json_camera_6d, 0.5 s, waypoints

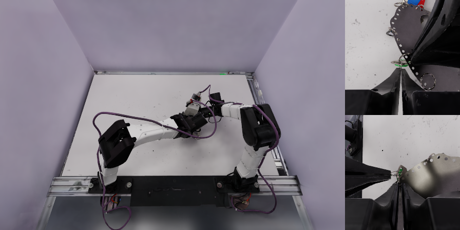R 80 43 872, -96 20 20, 14 -27 95, 2. L 52 57 851, 3 -23 97, 96 28 4, 4. Camera 854, 0 -52 -86
{"right": {"position": [0.080, 0.043, 0.872], "rotation": [-0.248, -0.942, -0.226, 0.145, -0.266, 0.953], "gripper": 0.002}, "left": {"position": [0.052, 0.057, 0.851], "rotation": [0.285, -0.931, -0.228, 0.958, 0.284, 0.037], "gripper": 0.004}}

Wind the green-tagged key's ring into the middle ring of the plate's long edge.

{"right": {"position": [0.082, 0.042, 0.871], "rotation": [-0.239, -0.945, -0.223, 0.154, -0.263, 0.952], "gripper": 0.000}, "left": {"position": [0.051, 0.058, 0.850], "rotation": [0.308, -0.880, -0.361, 0.950, 0.302, 0.073], "gripper": 0.000}}
